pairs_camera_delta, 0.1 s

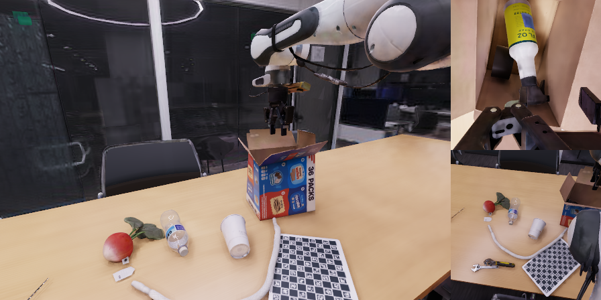R 196 -64 814, 6 98 20, 44 15 -89, 61. Camera 501, -2 -96 -29

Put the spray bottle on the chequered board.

position x=-3 y=+8 z=+1 rotation rx=+0.1 ry=+0.1 rz=-0.2 grip=-1
